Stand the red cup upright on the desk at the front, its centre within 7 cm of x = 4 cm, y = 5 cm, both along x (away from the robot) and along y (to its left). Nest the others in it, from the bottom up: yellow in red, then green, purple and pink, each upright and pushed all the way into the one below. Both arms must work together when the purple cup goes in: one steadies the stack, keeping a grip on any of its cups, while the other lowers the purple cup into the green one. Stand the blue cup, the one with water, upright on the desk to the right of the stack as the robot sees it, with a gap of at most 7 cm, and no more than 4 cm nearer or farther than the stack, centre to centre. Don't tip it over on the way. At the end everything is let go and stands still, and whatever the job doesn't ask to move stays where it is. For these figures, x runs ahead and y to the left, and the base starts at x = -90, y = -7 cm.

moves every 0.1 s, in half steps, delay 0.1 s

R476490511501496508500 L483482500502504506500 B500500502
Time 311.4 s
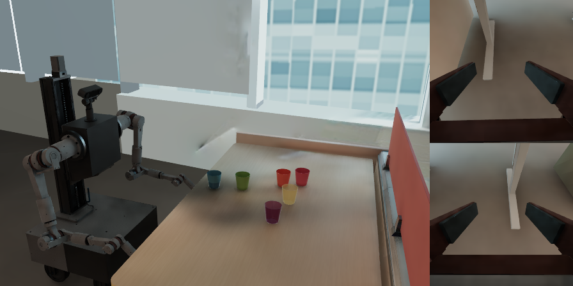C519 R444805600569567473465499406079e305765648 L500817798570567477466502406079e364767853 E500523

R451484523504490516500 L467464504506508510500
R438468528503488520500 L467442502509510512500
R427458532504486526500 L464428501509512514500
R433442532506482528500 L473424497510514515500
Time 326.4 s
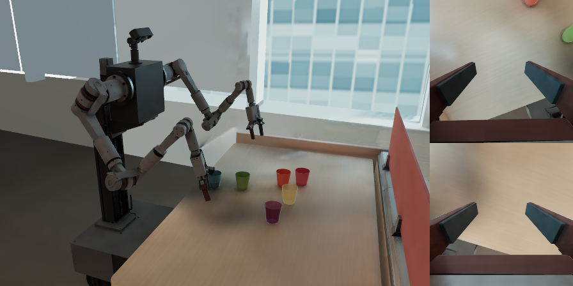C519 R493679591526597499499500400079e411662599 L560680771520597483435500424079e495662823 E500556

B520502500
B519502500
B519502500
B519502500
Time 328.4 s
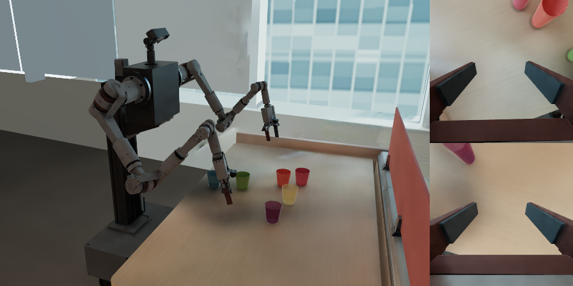C519 R514679584526597499499500400079e432662593 L581680764520597483435500424079e517662816 E500556

L506504472500498504460
L513510444498498507460
L516512419498498507460
L519516403499496509478
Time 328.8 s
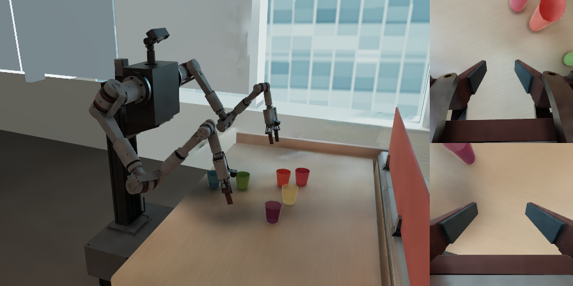C519 R514679584526597500499500400079e433662593 L583681757516597483436497423042e519660811 E500556

L522518389498496511494
L524518384498496511500
L523516385498496511500
L523516385498496511500
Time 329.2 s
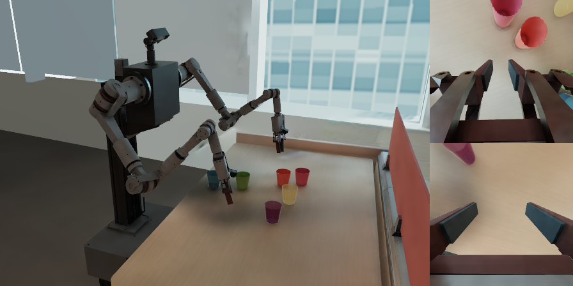C519 R514679584526597500499500400079e433662593 L588686733509598482439491421028e524653794 E500556

L518514401499496509500
L516512419499498509500
L509504456
L502496489
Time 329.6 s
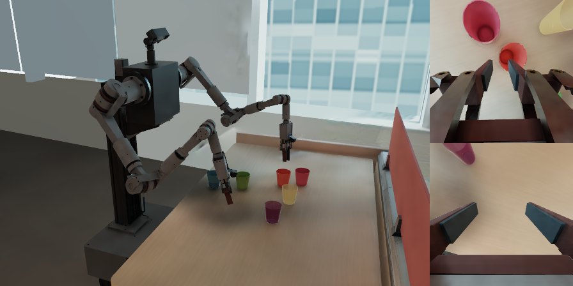C519 R514679584526597499499500400079e433662593 L592689714503598481442486420028e527644780 E500556

L500498500
hold
hold
L503520503
L505540509501500497500
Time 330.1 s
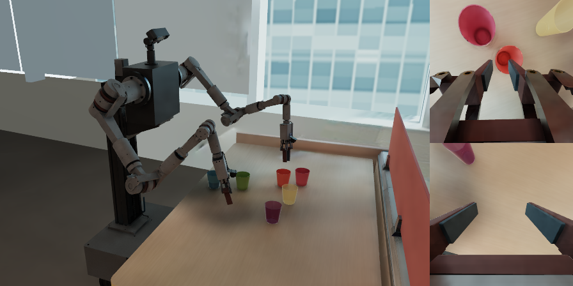C519 R514679584526597499499500400079e432662592 L592690712503598481442486420028e527644779 E500556

L504546509
L504546505
L503538501
L499528498
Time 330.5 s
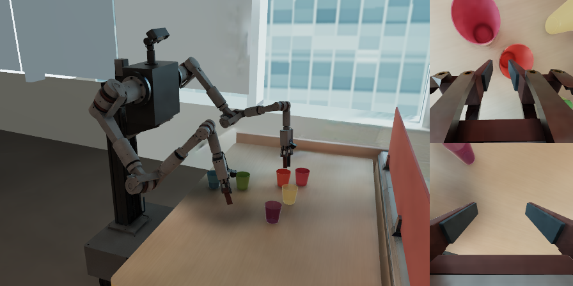C519 R514679584526597499499500400079e432662592 L593699713504598481442486420028e526647781 E500556

L499518498
L499514498
L499506498
hold
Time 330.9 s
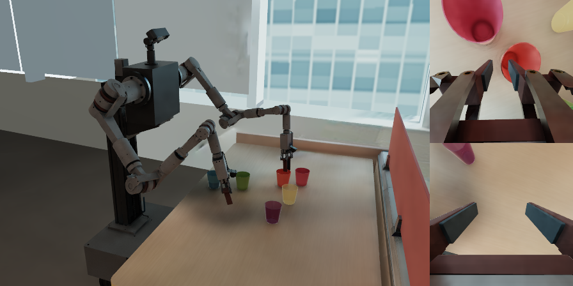C519 R514679584526597499499500400079e432662592 L594703713504598481442487420028e525648781 E500556

hold
hold
R521502522501504497460 L501500497500498500472
R543506546502506495460 L500500496500498500472
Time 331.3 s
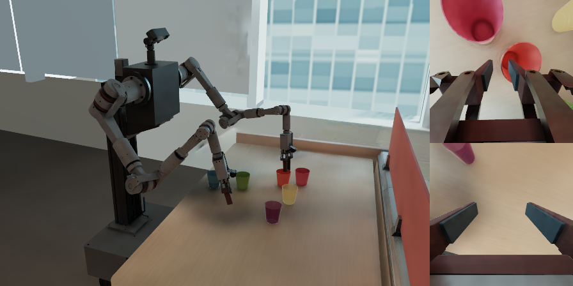C519 R515679584526596499498500400074e433662594 L594703713504598481442487420022e525648781 E500556

R559508565502508495460 L499500496500500500484
R571510578502510495479
R579512588504510494494 L500488500
R584512592504512494500 L500474500
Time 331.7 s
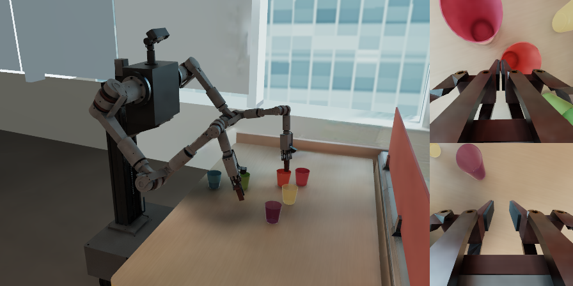C519 R528682598530595499490502401028e440663604 L594703713504598481442487420002e525647781 E500556

R585512594504512494500 L500460500
R584512596504510494500 L502450499
R585512598504512494500 L501468497
R586512596504512494500 L501490497
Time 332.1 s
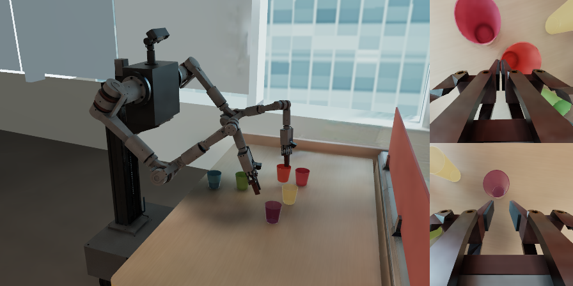C519 R547685618535594499480506402028e449661618 L594696713504598482442487420002e527645780 E500556

R586514596503510492500 Le506496510
R583512594503512492500 Le507496512
R581512593504512494500
R580510591504510494500
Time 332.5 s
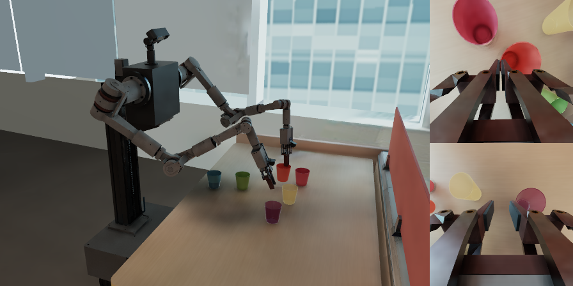C519 R566688637540592497471510405028e457655632 L593695713503598482442487420002e527645781 E500556

R568510577503508497500
R558506568503508497500
R531500537
R506498510e506492493
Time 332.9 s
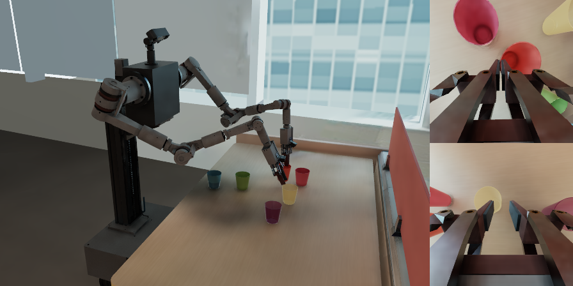C519 R580690652543590497465514407028e464647641 L593695713503598481442487420002e527645781 E500556

Re502498489
R500498496
hold
hold
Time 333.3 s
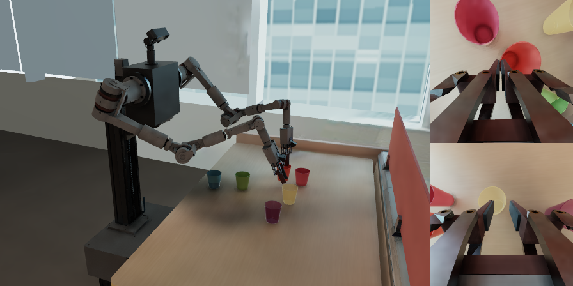C519 R581690654543590497465514407028e465646641 L593695713503598481442487419002e527646782 E500556

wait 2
R507518495 L472502506
R513536489 L445504512
R512542487 L423508516
R511542489 L409508520
R511534494 L406510518
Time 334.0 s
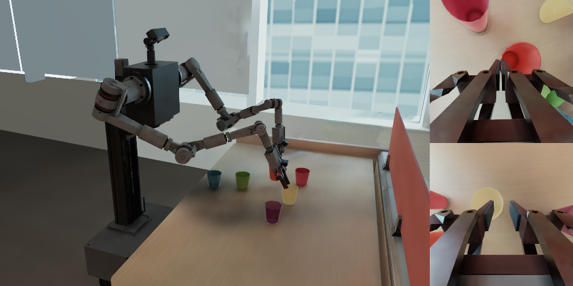C519 R583697651543590497465514407028e465646640 L580695715504598481442487419002e521654785 E500556

R509524496 L411512519
R506518500 L427510515
R506514500 L438508513
R504506499e505492490 L466504506
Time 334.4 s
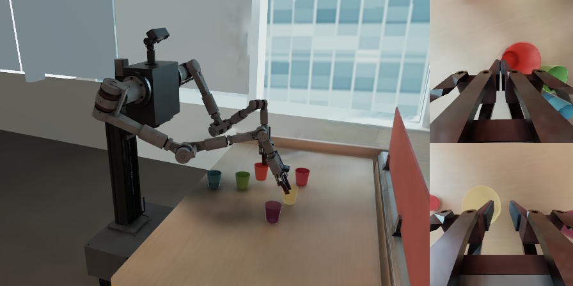C519 R585703650543590497464513407028e465646640 L563697719504598481442487419002e511664788 E500556

Re505494490 L492502501
hold
hold
hold
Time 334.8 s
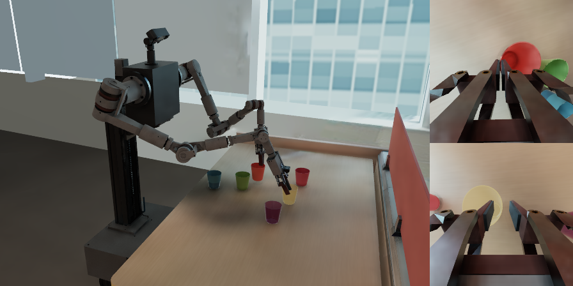C519 R586703651543590497465514407028e465646639 L560698720503598481442487420002e509666789 E500556

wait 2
R501498502498498501472 L498514501498502501498
R500500500498500501472 L497528499
R500498500500500500484 L498528501
L498522501
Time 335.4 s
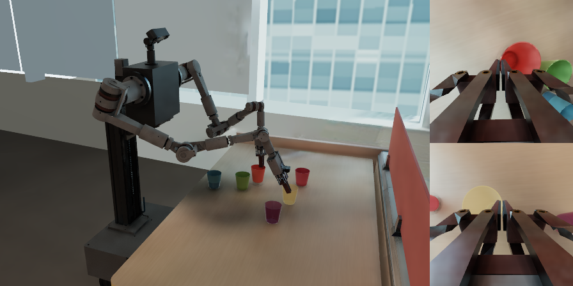C519 R586703651543590497465513407003e466645639 L560700720503598480442486420002e508667790 E500556

R500484500 L499514503
R500468500 L498510501
R500450500 L500506500
R503436501
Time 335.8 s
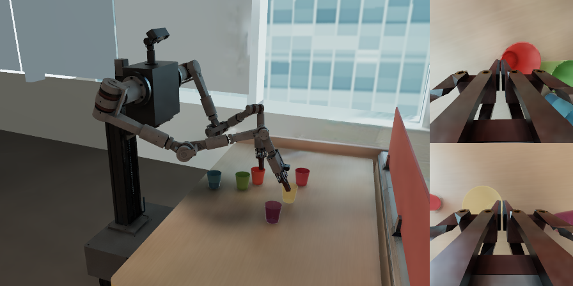C519 R585699650542591496465512407003e467644638 L560704720503598480442486420002e506668791 E500556

R503424501
R502416499
R504450500
R504486500
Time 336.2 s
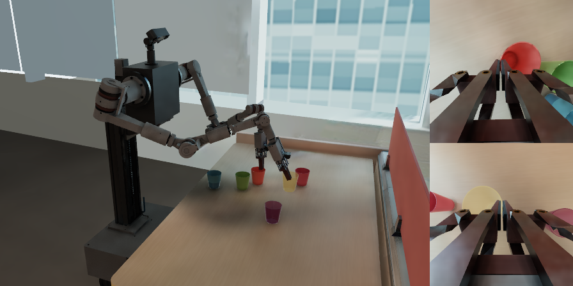C519 R585684650543590496465512407003e469640638 L560704720503598480442486420002e506668791 E500556

hold
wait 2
R487494527500494500498 L498500501500500500526
R473488553500486500498 L498500501500500500526
R462486574500480500498 L499482503500500500520
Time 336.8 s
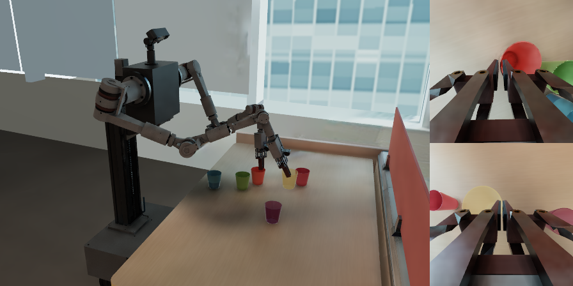C519 R584682654543590498468513406003e469640639 L560704720503598480442485420016e507668791 E500556

R456484587500476500498 L501462502
R452486599500472500498 L495444510
R447486603500472500498 L490432523
R446490606502472499498e486516520 L475442552
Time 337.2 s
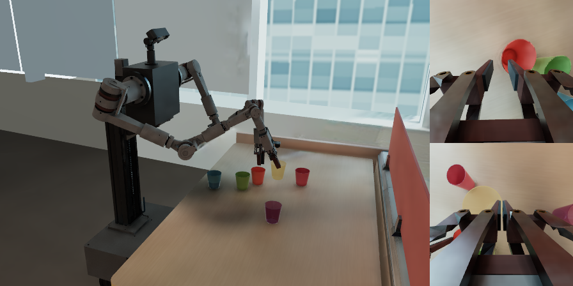C519 R575679671542590505484512402003e466645644 L559698722503598481442486420027e508667791 E500556

R448492605502472499498e489512515 L460456580
R452496593498474501498 L457468583
R456498587500478500498 L461474577
R463500572500482500498 L468482562
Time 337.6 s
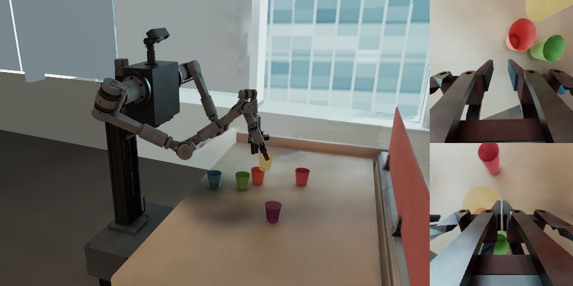C519 R564678692540591513504513401003e463648649 L552687735503598480441486420027e507669796 E500556

R469500559500484500498e499500503 L474486550
R484498532500492500498e503496492 L487492527e487506501
R498500505 L498496505e492502490
hold
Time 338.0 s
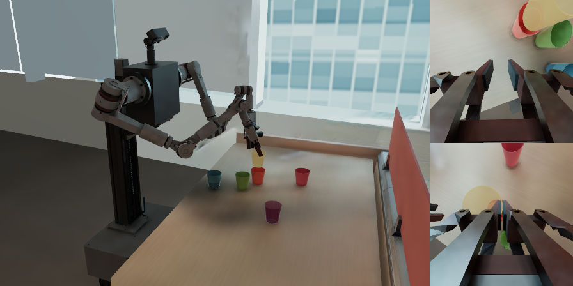C519 R557678706538591518516513402003e462649652 L547684747504598481442486420027e503672801 E500556

hold
hold
R500528494
R498558490
R496568491
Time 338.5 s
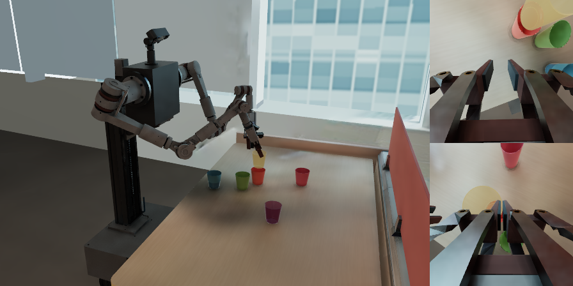C519 R558681705539590519516513402003e461650651 L547684747504598480442486420027e503672800 E500556

R497568493e484524474
R498558494e489516470
R498546494
R499530498
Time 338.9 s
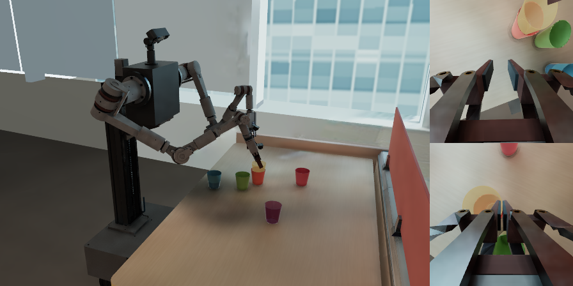C519 R558695703539590518516513402003e457655647 L547684747504598480442486420027e503672800 E500556

R498520501
R498508501e501500487
Re503498486
R500500496
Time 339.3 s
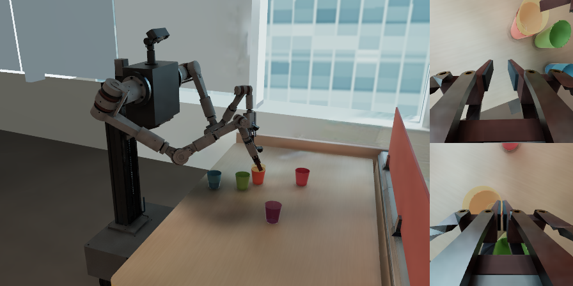C519 R557698704539590519516513402003e456656646 L547684747504598480442486420027e503672800 E500556

hold
hold
R500500500502498499526
R500498500502498499526
R499500498500500500520
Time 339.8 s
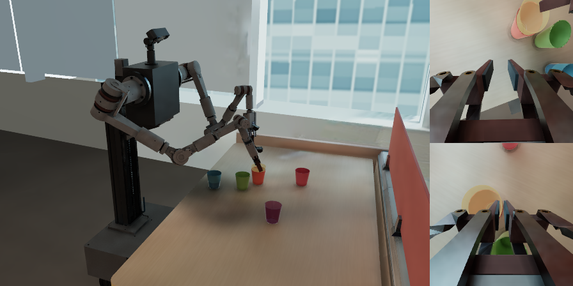C519 R557699704539590519517513402015e456656645 L547684747504598480442486420027e503672800 E500556

hold
hold
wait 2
R499478498 L491504471500494500500
R497458499 L482508442500490500500
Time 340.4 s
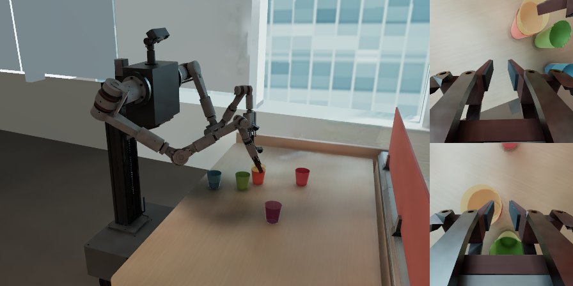C519 R557698704538590519517513402027e457656645 L547684746504598480443486419027e503672799 E500556

R500446477500502500500 L474512416501486502500
R499440453 L471514400503482501500
R502464416501506502500e510490443 L464514389502482499500
R504490385500510504500e501500429 L465514385500482500500
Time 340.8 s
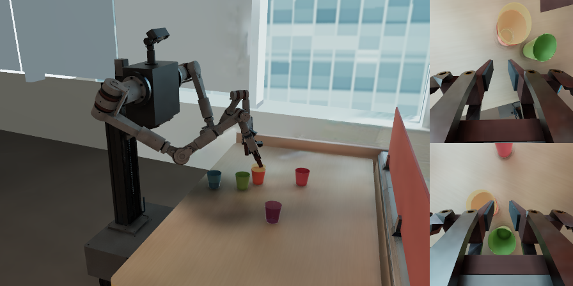C519 R556689699538591518516513402027e459654642 L543687731506598482452487413027e499672789 E500556

R504502370498510507500 L469514401500484500500
R504504370500510506500 L473510416500486500500
R505504372500510504500 L485504454500494500500e514488492
R504506370500510504500 L493500488e531490520
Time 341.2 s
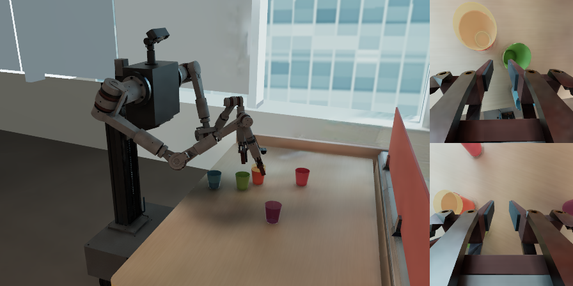C519 R557689670535592515507514401027e458654626 L535690708508598483464487408027e494670775 E500556

R503506368500510504500 L503500503
R502504371500510504500e487498456
R501504369500510504500e489496459
R503502373500510504500 Le524492519
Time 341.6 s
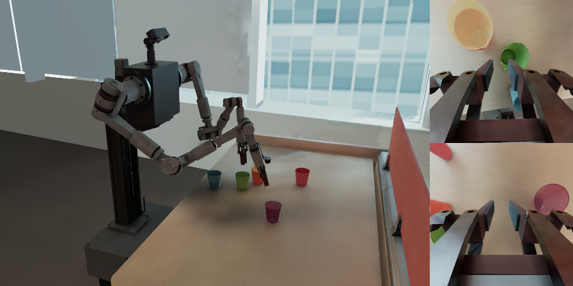C519 R558689642533593513501513401027e456653613 L535691707508598484464488407027e497669777 E500556

R502504375500510504500 Le530490523
R503502379500510504500 L503498503
R502502392500508504500
R502502409501508504500
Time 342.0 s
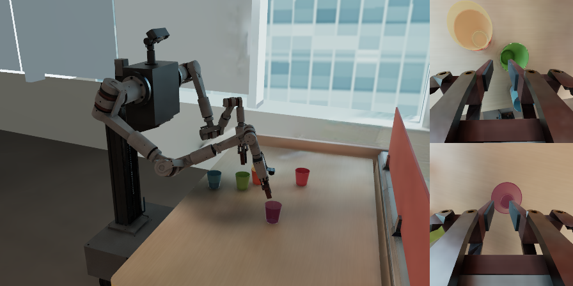C519 R557691618530595510494513401027e454651604 L535690707508598484464488408027e500669779 E500556

R500500451e502492493 Le522492517
R499498487e503500507 Le521492516
hold
hold
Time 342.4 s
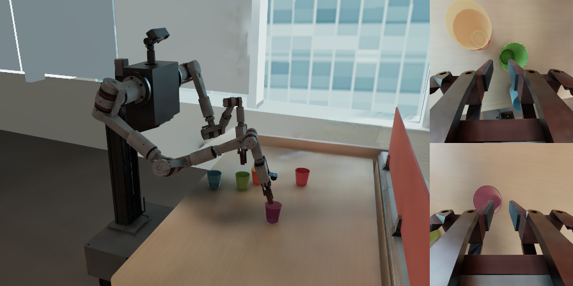C519 R558691606529595510489514402027e454649600 L535690707508598483464487408027e502668780 E500556

hold
hold
hold
hold
hold
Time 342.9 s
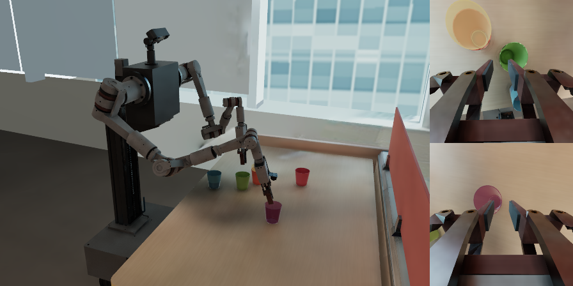C519 R558691606529595510489514402027e454649601 L535690707508598483464487408027e502668781 E500556

hold
L503518497499498503500
L507534495
L505540496
L505540496
L503534497e505504524
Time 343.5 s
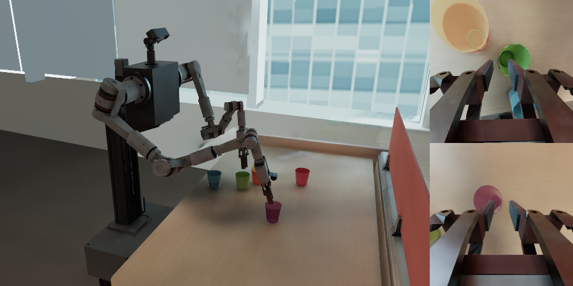C519 R558691606529595510490514402027e454649601 L536697705507598482465486407027e501669783 E500556

L501528497e507502523
L500520500
L500514500
L500508500
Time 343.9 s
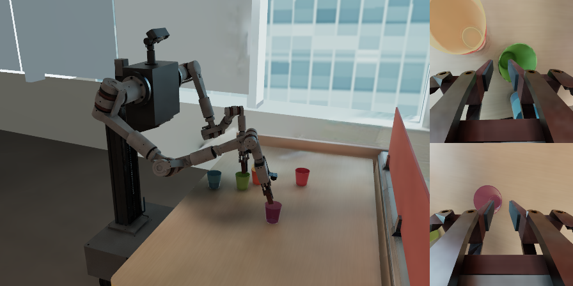C519 R558691606529595510490514402027e454649601 L537702704507598482465486407027e502670786 E500556

hold
hold
hold
L501502502500500500473
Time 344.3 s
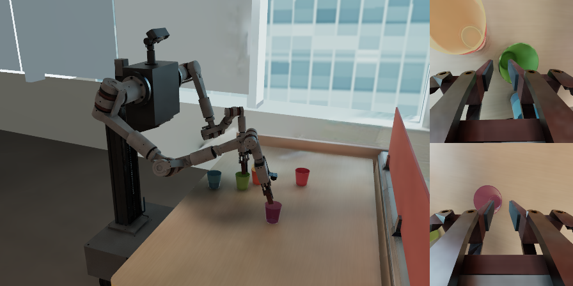C519 R558691606529595510490514402027e454649601 L537703704507598482465486407027e502670786 E500556

L501504504500500500473
L501500502500500500485
hold
L500480500
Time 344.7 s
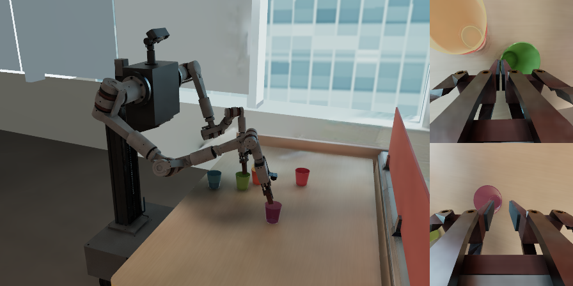C519 R558691606529595510490514402027e454649601 L537703705507598482465486407003e502670786 E500556

L500462500
L502438499e527476486
L501418497e534468476
L504404499
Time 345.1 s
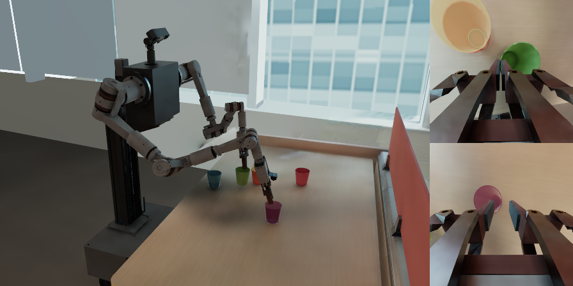C519 R558691606529595510490514402027e454649601 L537694706507598484465487407002e505667784 E500556

L503398497
L502440495
L502484495
hold
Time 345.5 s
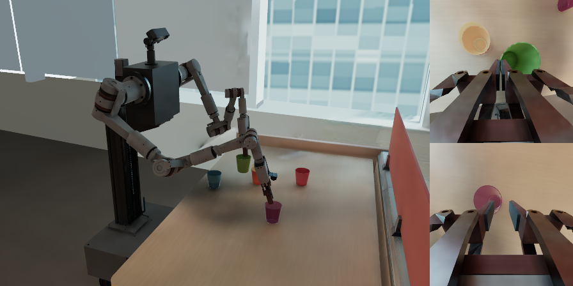C519 R558691606529595510490514402027e454649601 L537678705508598482465486408002e510661777 E500556

hold
R504516500 L516482509500506500498
R510532503498498501500 L531466518500512500498
R509538507 L552468529499516498498
R511536506 L565474535499518498498
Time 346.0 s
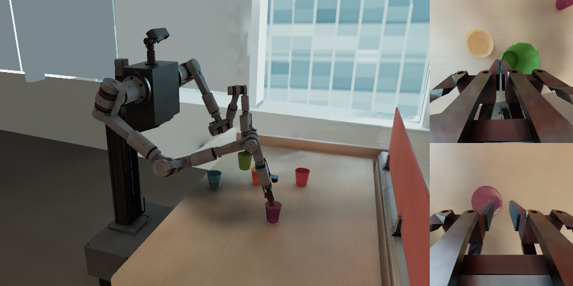C519 R559694607530595510490513401027e454649602 L541675708506598482458486410002e514658778 E500556

R508532503 L570486537499518498498
R506526504e501506519 L568496538499520498498e543474552
R505518502e503506520 L557504536500516500498
R504512505 L547504529500512500498
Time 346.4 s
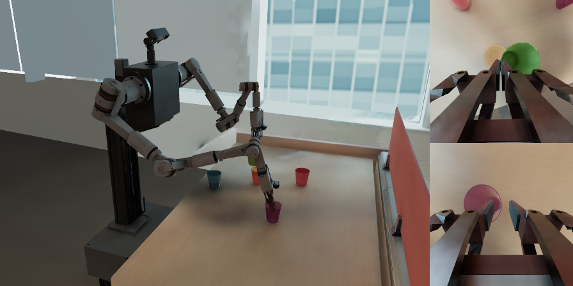C519 R561701607529595509491512401027e454651604 L555673715504598481445486418002e523653787 E500556

R501506502 L527502515
L508500503
hold
hold
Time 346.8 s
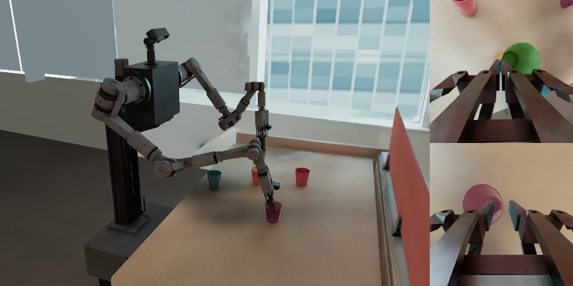C519 R561702608529595510491513401027e455651605 L560674719503598481442486420002e525652791 E500556

hold
R500500500500500500473 L501528504
R500500500498500501473 L503558507
R500498500500500500484 L502568510503498501498
L501568508
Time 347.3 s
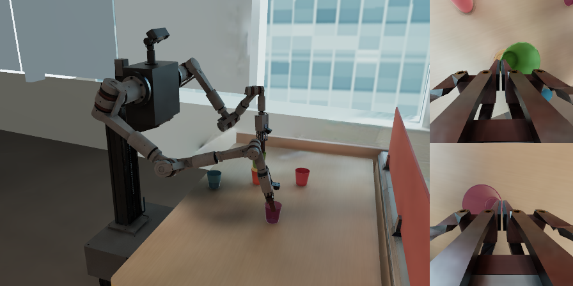C519 R562703608529595509491512401003e455651605 L560681718503598480442486420002e523655794 E500556

R500480500 L500556504
R500462500 L500546504
R502438499 L499532503
R502418499e524474508 L499520503
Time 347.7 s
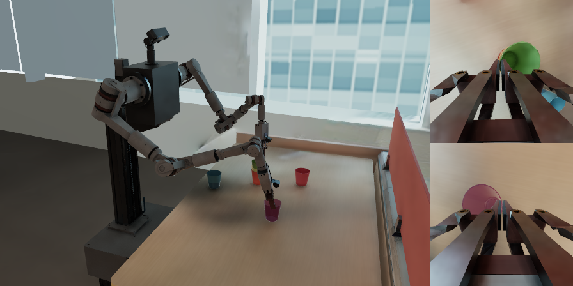C519 R561698608528596510491513401003e456649605 L561692719503598481442486419002e520659797 E500556

R504404499e529468508 L500508500
R505398502
R504438500
R504482500
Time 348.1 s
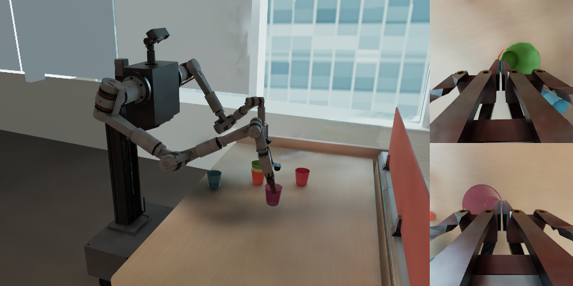C519 R561679608529595510491513401002e461643605 L561694719503598481442486420002e519660798 E500556

hold
hold
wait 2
R498492529 L500498500500500500540
R498486556500496500498 L500498500500500500540
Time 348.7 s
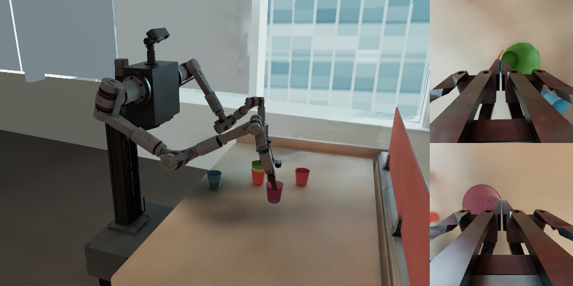C519 R562677609529595510490513401002e462642606 L561694719503598481442486419007e519660798 E500556

R499484582500492500498 L500478500500500500540
R498480595500492500498 L501456502500500500540
R498478606500492500498 L500460504488508492534
R496476613500492500498e515500573 L497472510479516484521
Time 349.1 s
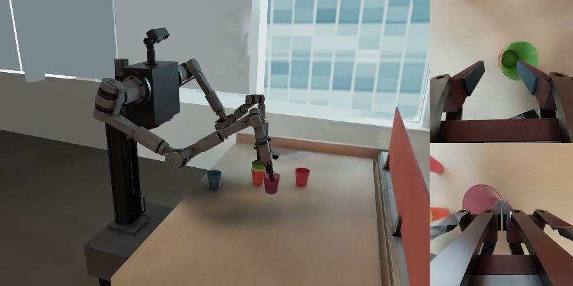C519 R561674626528595511495513401002e464643614 L561689720504598479441486421064e519659800 E500556

R496476617499490498498e516498580 L493498516471524481507
R498478623502490499498 L495512510464528478500
R498482618500490500498 L494528517464528478500
R496486619500490500498 L492536518463530476500
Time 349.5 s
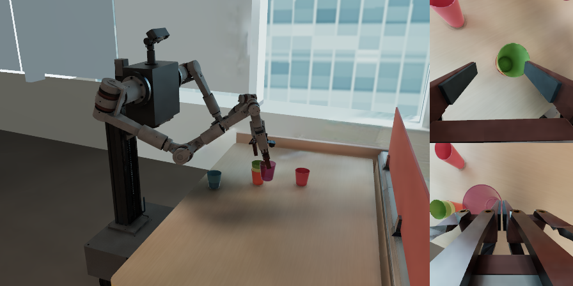C519 R560670651528595513501513401002e467642629 L560688720513588454424479439077e510667817 E500556

R496490619500490500498 L491540521464528478500
R496494619500490500498 L490542523464528478500
R496496617500490500498 L491544521464528478500
R495498620500490500498 L491544523464528479500
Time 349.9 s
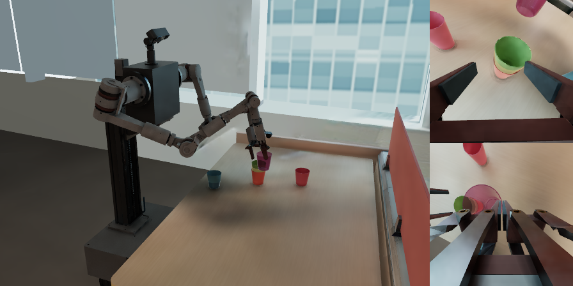C519 R559668677527595515508513401002e469640642 L558695722514566426408481466077e491673840 E500556

R495498609500492500498 L493542522462528478500
R494498596500492500498 L495540519462526478500
R497498581500494500498e506478528 L493542520464526479500
R495498566500496500498e511478511 L496538517462528480500
